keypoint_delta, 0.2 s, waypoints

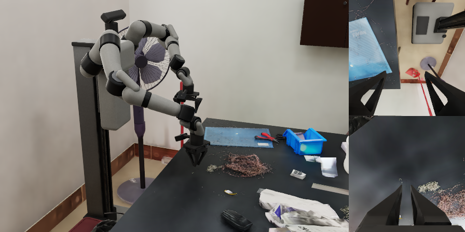R 90 773 1549, -1 100 -1, 71 1 70, 19. L 66 692 1988, -2 100 0, -94 -2 35, 89. Camera 815, 0 34 94, 100 0 0

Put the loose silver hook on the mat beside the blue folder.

R495503488498501498502500506 L500500500504500498496500502
